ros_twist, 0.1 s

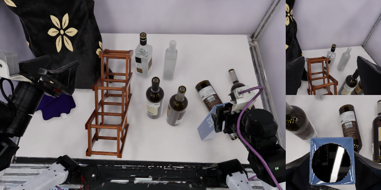R 181 -254 266, 86 23 -46, 26 -97 -1, 60. L 202 215 529, 93 -32 16, -35 -91 22, 84. Camera -120 -7 981, 45 3 -89, 2 -100 -2

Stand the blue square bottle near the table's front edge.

right_twist: {linear: {x: 0.002, y: -0.001, z: 0.004}, angular: {x: 0.00, y: 0.00, z: 0.00}}
right_gripper: {position: 0.019}
left_twist: {linear: {x: 0.000, y: 0.000, z: 0.000}, angular: {x: 0.00, y: 0.00, z: 0.00}}
left_gripper: {position: 0.084}
